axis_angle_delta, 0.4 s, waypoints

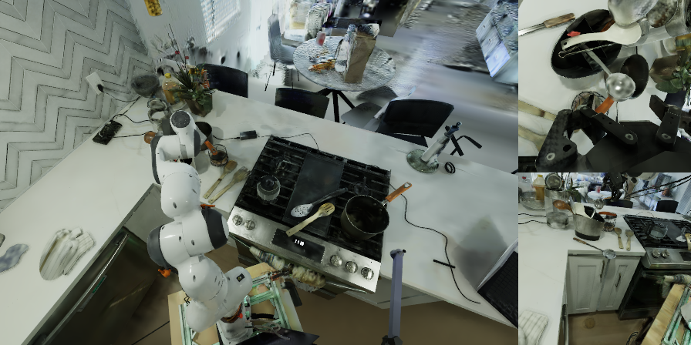R 740 -24 259, 55 1 -84, 83 -16 54, 84. Camera -124 -105 1097, 54 -18 -82, -31 -95 0

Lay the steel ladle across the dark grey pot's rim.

position: 4.6 0.1 -5.8; rotation: 0.33 -0.57 -0.75 1.9; gripper: 8.4
